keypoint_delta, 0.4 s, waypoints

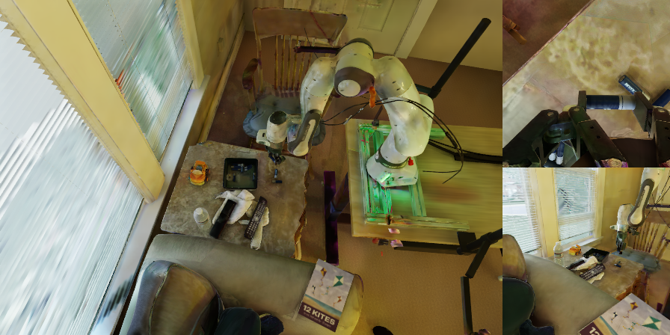R 111 1413 787, 0 100 -1, 57 -1 -82, 50. Camera 1494, 0 89 46, 100 0 0

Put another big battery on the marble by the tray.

R525549505518500465480501537
